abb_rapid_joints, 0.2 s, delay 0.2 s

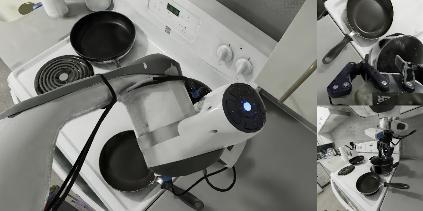R joints -21 -5 -11 -116 16 109 11, 474 -223 214, 10 26 -96, 76 61 24, 65. Camera 260 -288 825, 40 23 -89, 49 -87 0
MoveAbsJ [-21.1,-4.7,-11.1,-116.4,16.4,108.5,11.4], vmax, fine, tool0;
g_MoveTo 65.3;

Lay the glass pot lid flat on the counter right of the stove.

MoveAbsJ [-15.6,-8.6,-6.4,-123.7,10.0,132.0,-11.7], vmax, fine, tool0;
g_MoveTo 66.0;
